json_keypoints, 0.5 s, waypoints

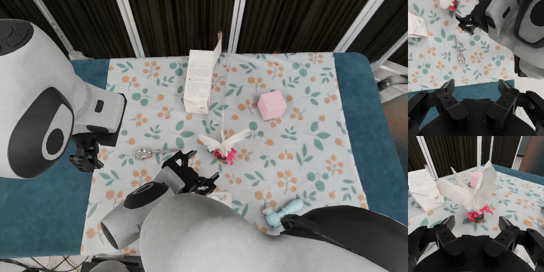R 355 10 106, 66 -56 -50, -65 -76 1, 85. L 325 236 302, -3 -1 -100, -100 3 3, 85. Camera 151 3 858, 36 2 -93, 9 -100 1
{"right": {"points": [276.3, 77.4, 166.7, 389.1, 50.2, 106.0, 321.4, -30.0, 106.8]}, "left": {"points": [328.8, 236.7, 422.2, 272.7, 237.2, 303.9, 377.6, 234.3, 300.7]}}

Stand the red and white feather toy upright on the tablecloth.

{"right": {"points": [273.5, 78.1, 166.9, 386.7, 51.4, 106.7, 319.1, -28.9, 106.8]}}
